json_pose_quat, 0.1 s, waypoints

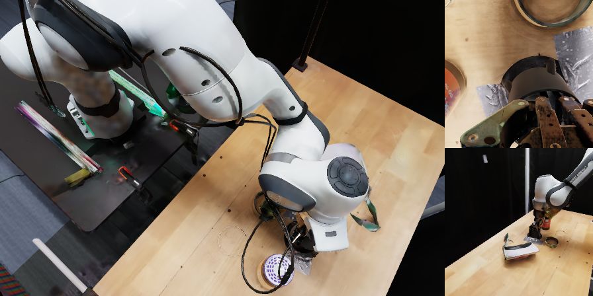R 647 111 49, 5 1 -100, -1 100 1, 7. Camera 593 -157 807, -31 36 -88, 75 66 1
{"arm": {"position": [0.647, 0.111, 0.049], "rotation": [0.024, -0.007, 1.000, 0.003], "gripper": 0.007}}

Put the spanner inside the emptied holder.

{"arm": {"position": [0.656, 0.107, 0.039], "rotation": [0.033, 0.003, 0.999, -0.002], "gripper": 0.018}}
